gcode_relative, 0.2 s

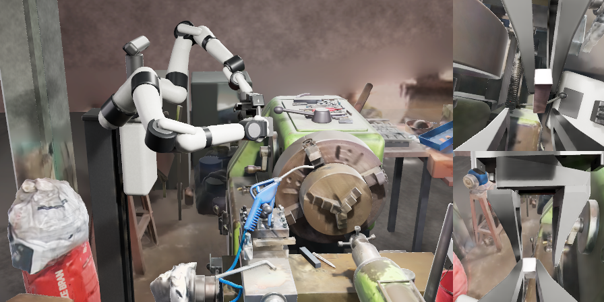R 395 15 58, -31 91 -26, 95 32 -1, 9. L 391 51 38, 18 -54 -83, -95 -31 0, 32. Camera 494 -1751 610, -10 93 -34, 99 11 0

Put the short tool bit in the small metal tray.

T1 G91 G1 X-1.1 Y-27.3 Z-8.7 A-4.1 B-0.6 C0.1 S0.0
T2 G91 G1 X2.4 Y26.0 Z-4.6 A0.2 B-0.3 C2.8 S34.4
